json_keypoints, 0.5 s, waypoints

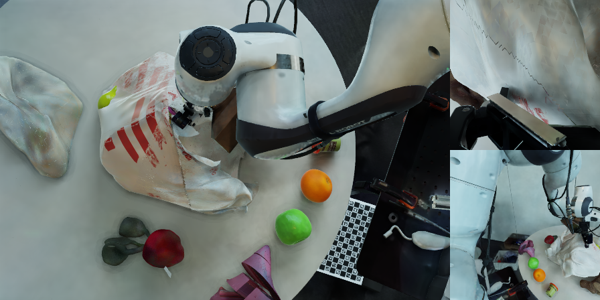R 616 156 187, 11 -6 -99, 26 96 -3, 88. Camera 472 361 1045, 7 -16 -98, -91 -41 0
{"arm": {"points": [602.7, 163.0, 306.4, 601.8, 104.1, 188.8, 630.2, 208.3, 186.0]}}

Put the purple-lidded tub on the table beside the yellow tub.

{"arm": {"points": [650.3, 189.6, 238.3, 647.7, 131.5, 120.1, 686.1, 232.9, 119.2]}}
